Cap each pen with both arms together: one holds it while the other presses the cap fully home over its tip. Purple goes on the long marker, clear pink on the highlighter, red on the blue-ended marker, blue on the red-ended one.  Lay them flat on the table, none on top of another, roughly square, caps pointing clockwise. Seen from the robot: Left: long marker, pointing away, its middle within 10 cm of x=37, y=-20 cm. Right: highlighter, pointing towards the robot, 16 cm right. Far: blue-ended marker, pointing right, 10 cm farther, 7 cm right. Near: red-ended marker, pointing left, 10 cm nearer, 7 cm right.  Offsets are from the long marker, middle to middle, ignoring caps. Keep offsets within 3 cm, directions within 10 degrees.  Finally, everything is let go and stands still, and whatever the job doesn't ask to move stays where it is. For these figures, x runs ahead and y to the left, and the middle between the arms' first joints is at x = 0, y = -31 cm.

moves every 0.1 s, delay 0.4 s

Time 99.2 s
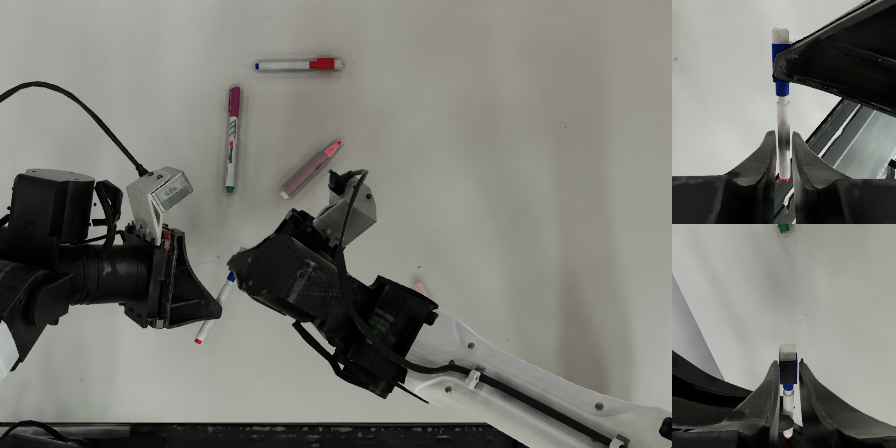C579 R472671272450568553564571469013 L466670259574567509565432467008

R478497453489482506490 L503486532516499497493
R477496450489481506490 L504485534517499497493
R476496447488480507490 L504484535518499497493
R475496445488479507490 L505483536519499497493
R474496442487478507490 L505483538520499497493
R473495439486477508490 L505482540521499497493
R473495439486477508490 L505482541521499497493
R473495439486477508490 L504482541521498497493
R473495439486477508490 L505482540521499497493
R473495439486477508490 L505482540521499497493
R473495439486477508490 L505482540521499497493
R473495439486477508490 L504482541521498497493
R473495439486477508490 L504482541521498497493
R473495439486477508490 L505482540521499497493
R473495439486477508490 L505482540521499497493
R476496447488480507490 L504484535518499497493
R479496454490483506490 L503486531516499498493
R486498468493488504490 L502491521511499498493
R491499482496493502490 L502495512506500499493
R492499483496494502490 L501495511505499499493
R495499490498496501490 L500498506503500499493
R498500497499499500490 L499500502500499500493
R498500497 L500500502501500500534
R497500497 L500500502501500500534
R498500496 L499500502501499500530
R499500497 L499500502
R500501497 L500500502
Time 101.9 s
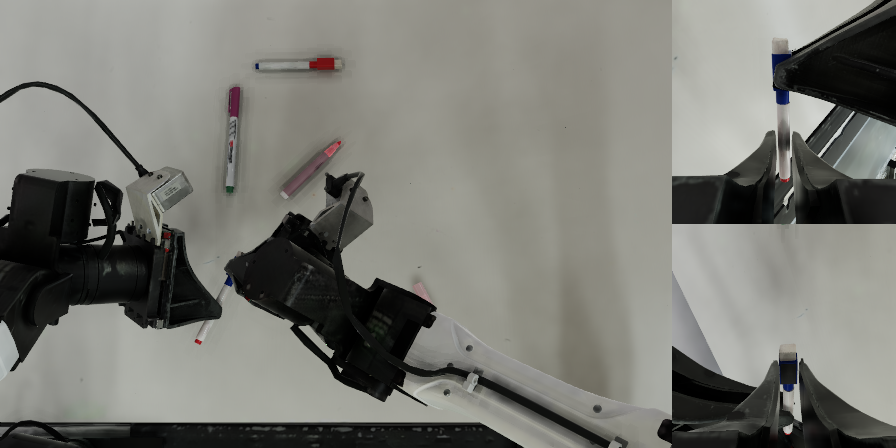C579 R471671271449569552564571470012 L466670259574567509566432467009

R500501497 L499500502
R500500497
R500501497
R500501498
L496497499
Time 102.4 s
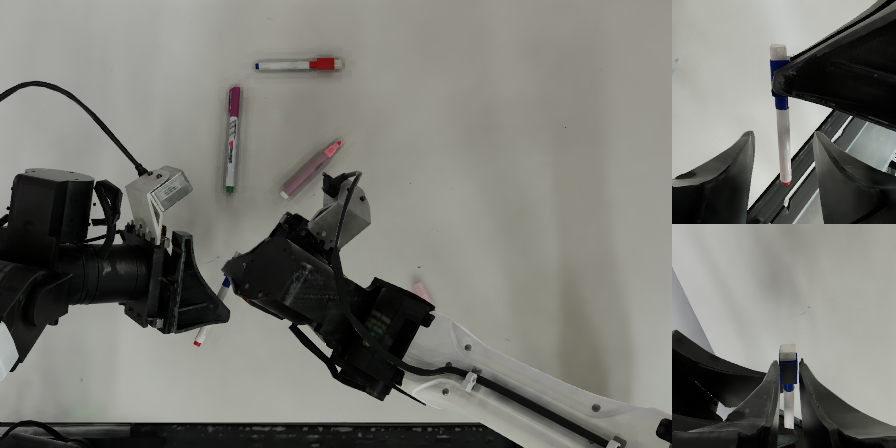C579 R471671271448569551564571470012 L466670260574567510566432467041

L492494498
R500500501501498499490 L486488497499500500526
R500500502502495498490 L481483496499501500526
R499501504504489496490 L482484501500501501519
R499503506506483493490 L485486507501500502500
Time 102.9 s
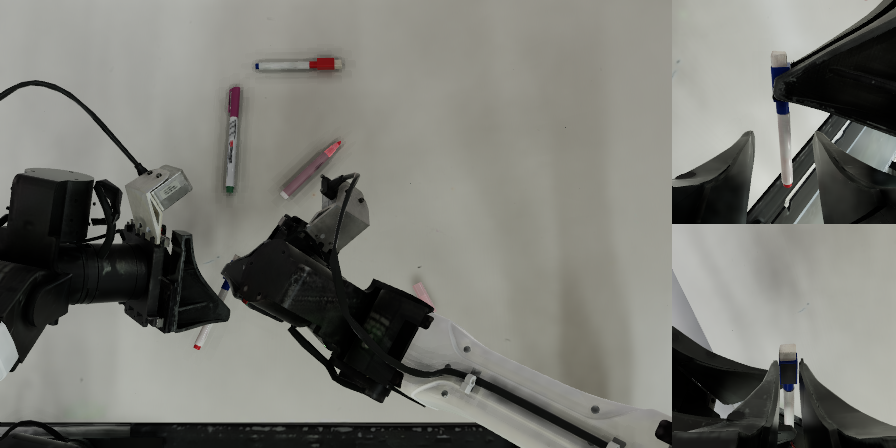C579 R471671270448569550564570470012 L465670260574567510566433466041

R499505507507480491490 L485493518501497505500
R502506510507480490490 L481498528501494508500
R503506508506482491490 L479502533501492510500
R503506506506482491490 L476505537501491511500
R503506505506482491490 L475505539501490512500
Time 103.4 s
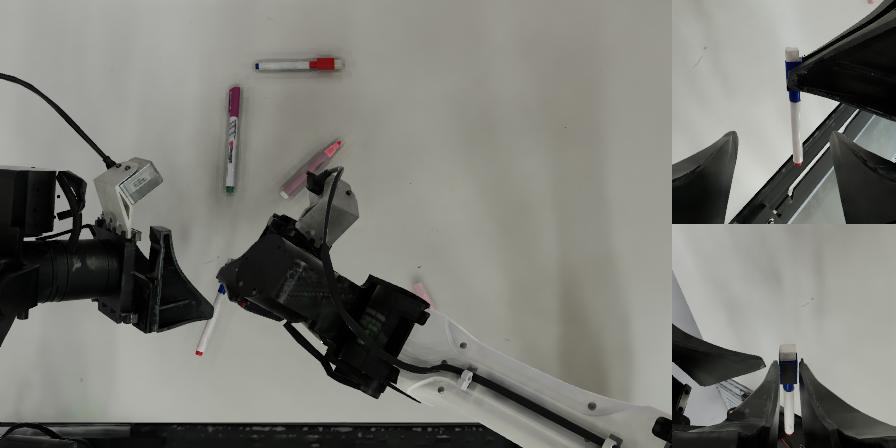C579 R469670270445569546569569479012 L459667262572568514568434468067

R503506506506482491490 L473505545502488513500
R504506507506482492490 L472504549503487514500
R504506507506482492490 L471505550504486514500
R505506507506482491490 L471505550504486514500
R504506507506482491490 L470505551504486514500
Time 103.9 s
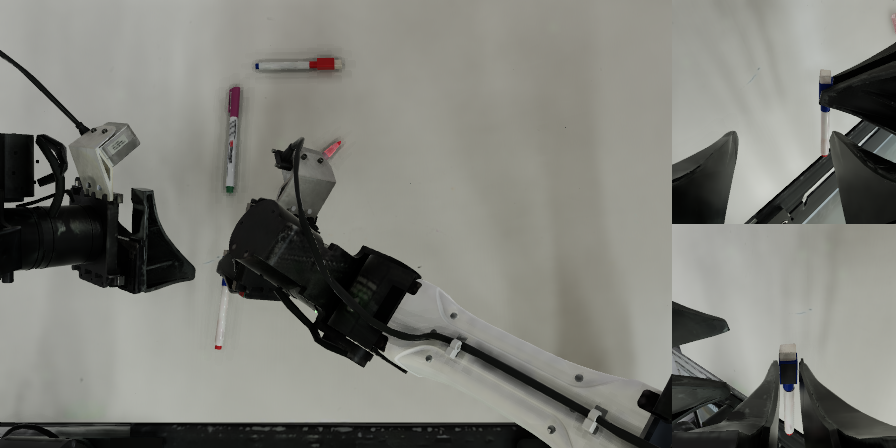C579 R468671272442571539578563500013 L452668273562576521578443475067

R504506507506481491490 L470505551504485514500
R505507506505482491490 L469505552504485515500
R505507506505482491490 L469505551504485515500
R505507506505482491490 L468504552504485515500
R505506506505482492490 L468504551504485514500
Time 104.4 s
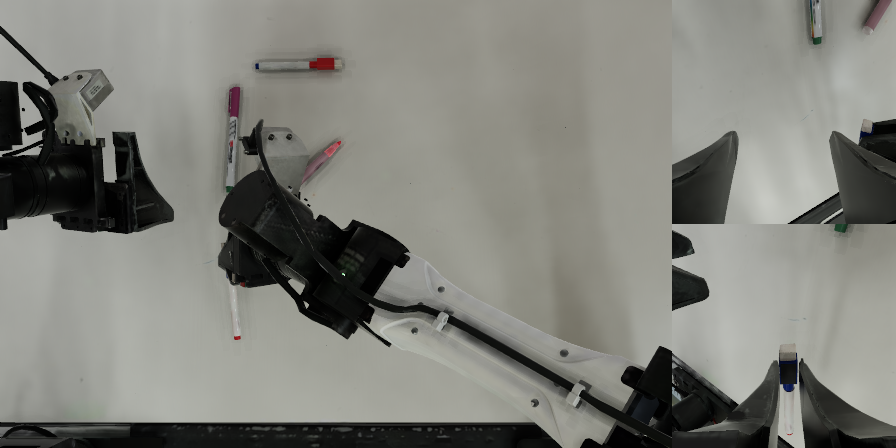C579 R468672274441574533581556519013 L445670287547583531588456484067

R506507506505481492490 L467504551504484514500
R507507506505481491490 L466505551504484515500
R507507506505482491490 L466505551504484515500
R506507506505481491490 L466504551505484515500
R506507506505481491490 L466504550505484515500
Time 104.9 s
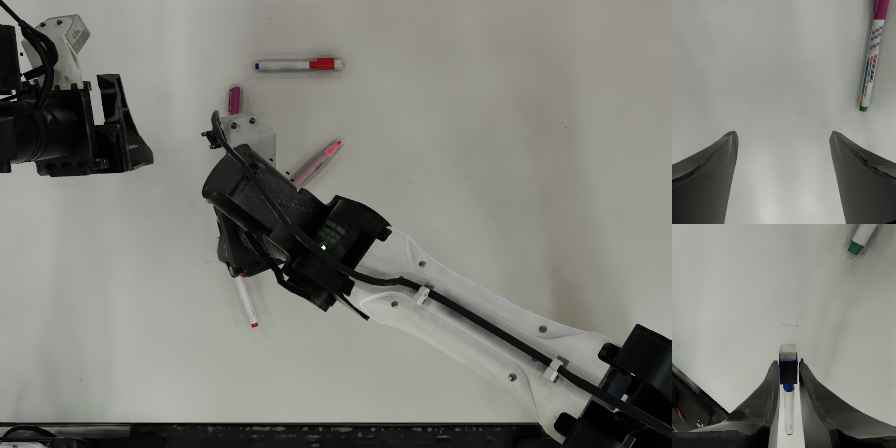C579 R467673276442577526579547540013 L436672304528588539596471496067

R507507506504482491490 L468503545505485514500
R508508506505480490490 L472502539504487512500
R508508506506478489490 L476502532503489510500
R508509507506475488490 L482501522502492507500
R508509507507474487490 L486501514502494505500
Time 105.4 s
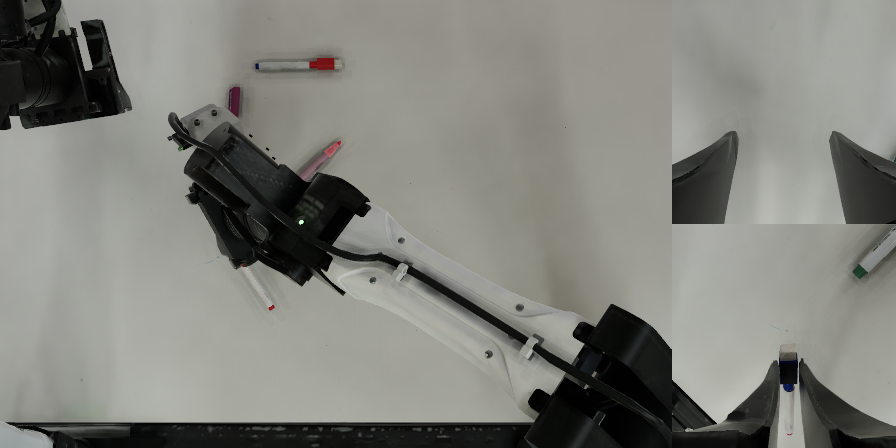C579 R466674278444581519572536559013 L427674320507589545599487511067

R509510506506473487490 L490501508501496504500
R511510505506473486490 L492500507501497503500
R511510505506473486490 L492501507501497502500
R511510504506473486490 L493501507501498502500
R511511504506473485490 L494501507
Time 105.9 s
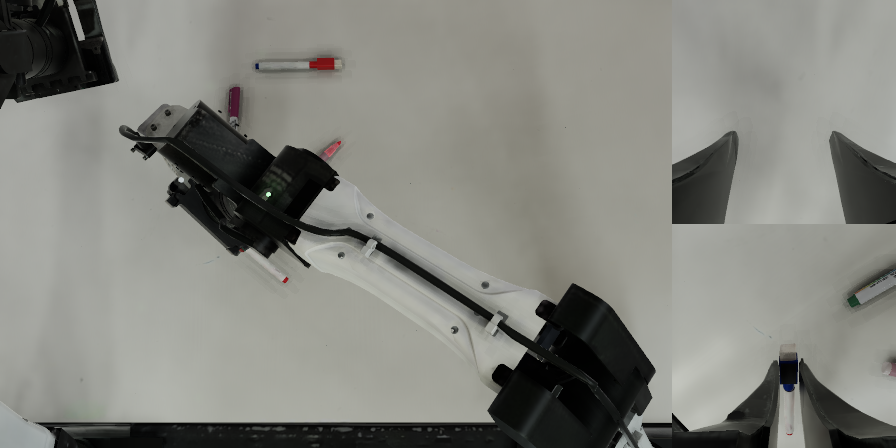C579 R465675282449585513555521581013 L421675330494587548598496520067

R512511503506473485490 L495500506
R512511504506474484490 L497499504
R514511503506475484490 L498499502
R514515500504479485490
R515519496501484486490
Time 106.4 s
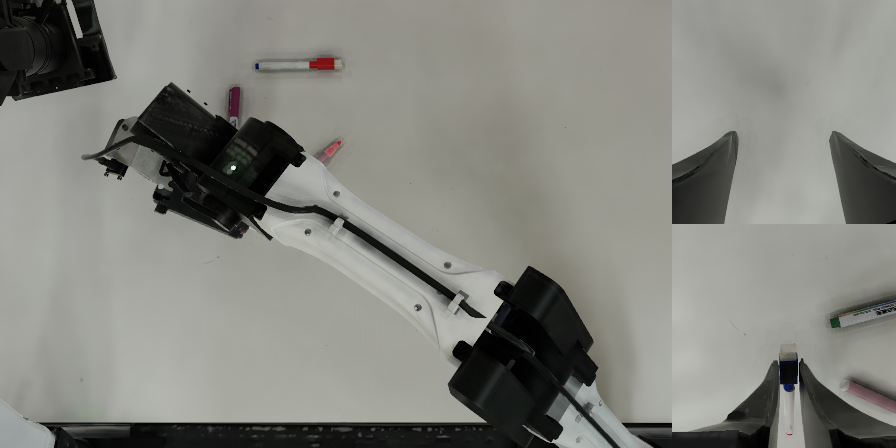C579 R464676286456590507532508594013 L420676331492587548598498521067

R515521494499490488490
R513520494498494491490
R512517495497497493490
R510515495497498494490
R510516495497499494490
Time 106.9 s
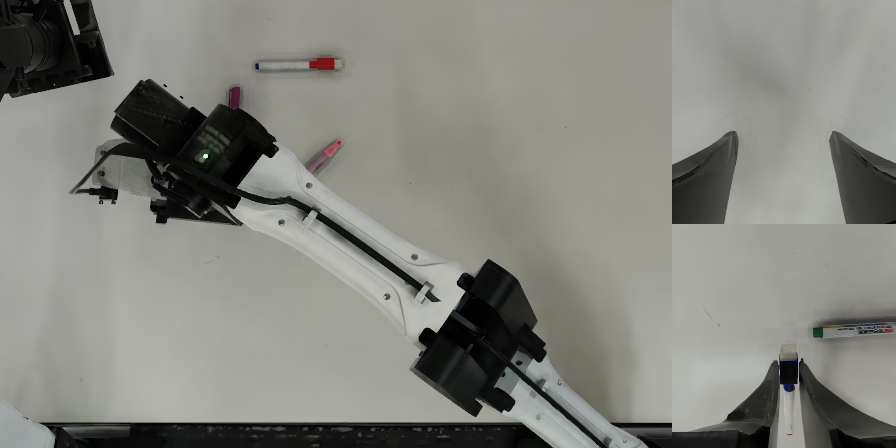C579 R465680289467594504505497600013 L419675332490587549597498522067

R509518495497499494490
R508517495497500495490
R508513496497500495490
R508511496497500496490
R507510496498500496490
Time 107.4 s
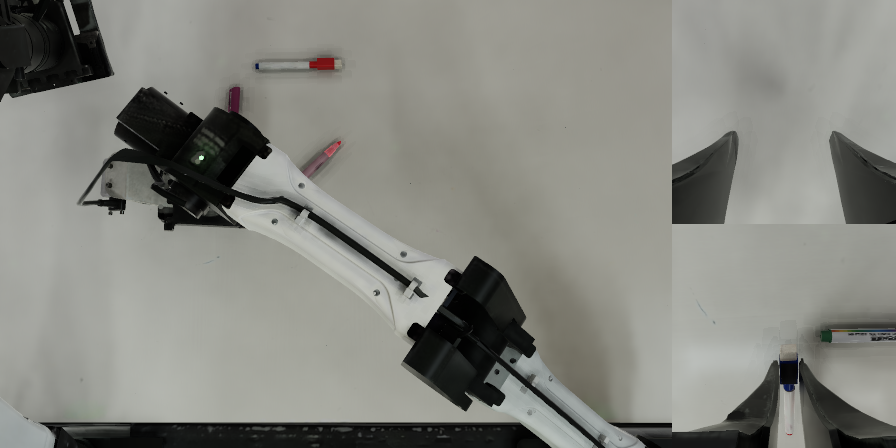C579 R466683288472596502501498600013 L419675332490587549597498522067

R507507496498500497490
R507506497498500497490
R507506497498500497490
R507506496498500497490
R506506497498500497490
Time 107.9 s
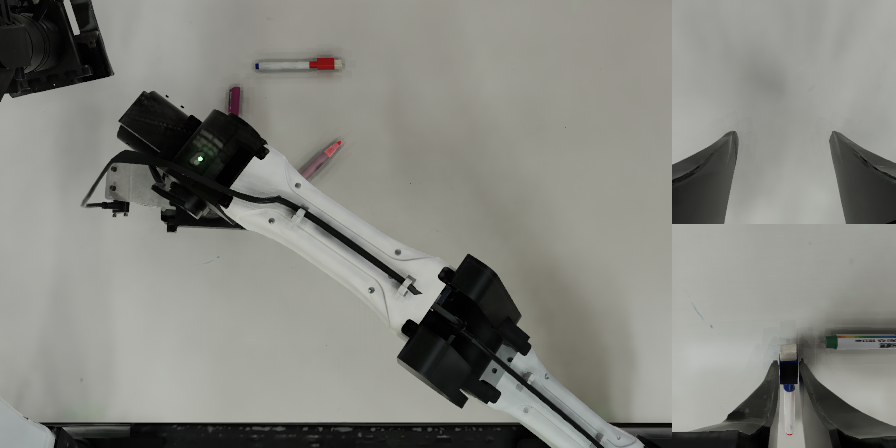C579 R467686288473596501501499600013 L419675332490587549597498522067

R506505497498500497490
R503502499
hold
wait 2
R498498502
R498498502
